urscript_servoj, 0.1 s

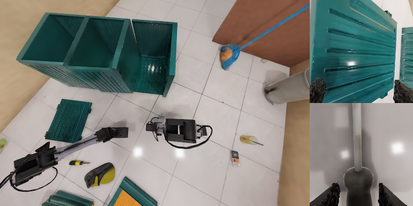R joints 85 122 44 -13 4 99, 40 -49 22, 8 -3 -100, -25 -97 1, 41. L joints 116 156 125 -60 56 20, -85 817 128, 76 33 -56, 61 -6 79, 69. Camera 27 -14 892, 27 0 -96, -2 -100 -1
servoj([1.4762, 2.1209, 0.7687, -0.2330, 0.0710, 1.7204]) # right
rq_move(143) # right
servoj([2.0162, 2.7266, 2.1770, -1.0476, 0.9797, 0.3422]) # left
rq_move(68) # left

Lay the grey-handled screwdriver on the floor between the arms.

servoj([1.4770, 2.1673, 0.7685, -0.1793, 0.0702, 1.7040]) # right
rq_move(171) # right
rq_move(67) # left
